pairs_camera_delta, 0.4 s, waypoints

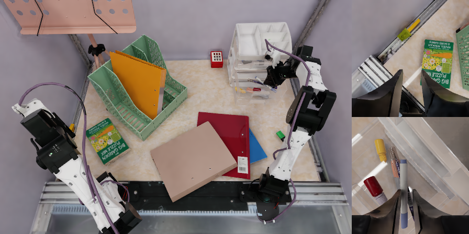R 432 -176 1030, -50 -10 86, 68 -65 32, 21. L -397 59 734, -54 -21 81, 72 -62 32, 30. Camera 937, -4 -50 -87

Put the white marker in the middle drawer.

R: position x=+1 y=-12 z=-33 rotation rx=+1.6 ry=+1.3 rz=+0.7 grip=+1 | L: position x=+0 y=+0 z=+0 rotation rx=+0.1 ry=+0.1 rz=+0.0 grip=-1
